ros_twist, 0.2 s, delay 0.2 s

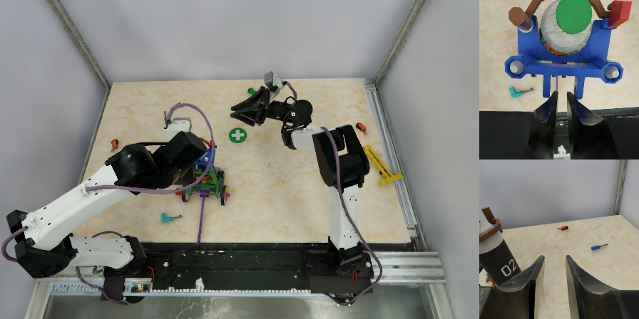R 414 -1 241, 8 96 26, 99 -5 -13, 23. L 201 118 251, 65 -9 -76, -5 -100 8, 11. Camera -158 -46 946, 49 4 -87, 1 -100 -4

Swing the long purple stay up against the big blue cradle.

right_twist: {linear: {x: 0.000, y: 0.000, z: 0.000}, angular: {x: 0.00, y: 0.00, z: 0.00}}
right_gripper: {position: 0.022}
left_twist: {linear: {x: -0.027, y: -0.039, z: -0.121}, angular: {x: 0.00, y: 0.32, z: 0.01}}
left_gripper: {position: 0.018}
